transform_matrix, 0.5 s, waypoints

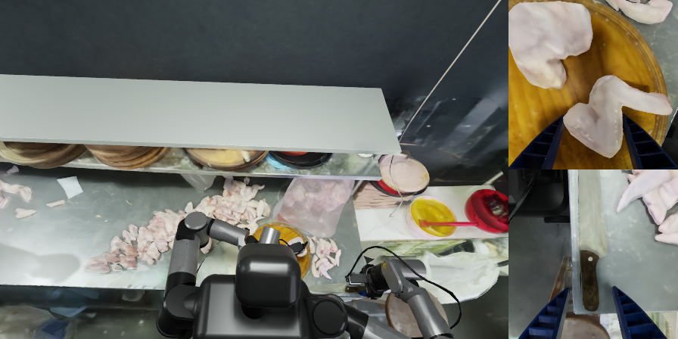R 137 -438 76, 1 18 -98, 100 1 1, 45. L 229 -125 58, 7 -31 -95, -94 -35 5, 59. Camera -97 18 1280, 55 -1 -84, 2 -100 2
right matrix: -0.009 1.000 0.006 0.137 0.984 0.008 0.179 -0.438 0.179 0.007 -0.984 0.076; gripper: 0.045
left matrix: 0.346 -0.936 0.067 0.229 -0.884 -0.349 -0.310 -0.125 0.314 0.048 -0.948 0.058; gripper: 0.059

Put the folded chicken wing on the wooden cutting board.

right gripper: 0.046
left matrix: 0.346 -0.936 0.065 0.228 -0.887 -0.348 -0.304 -0.127 0.307 0.048 -0.950 0.058; gripper: 0.025
